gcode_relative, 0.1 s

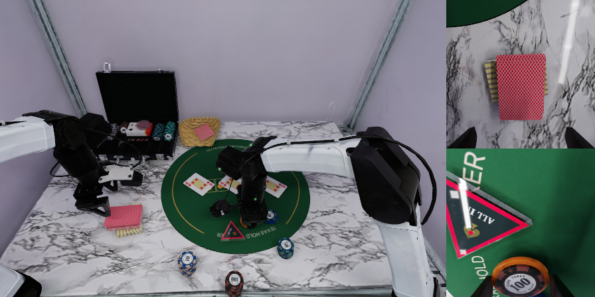R 248 -86 26, 0 -1 -100, 99 12 0, 48. L 244 288 106, 1 -18 -98, -99 -11 1, 79. Camera -160 -6 637, 76 0 -65, 0 -100 1

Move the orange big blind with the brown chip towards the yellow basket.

T1 G91 G1 X1.2 Y0.6 Z-0.9 A0.0 B0.0 C0.0 S44.4
T2 G91 G1 X0.0 Y0.0 Z0.0 A0.0 B0.0 C0.0 S79.5
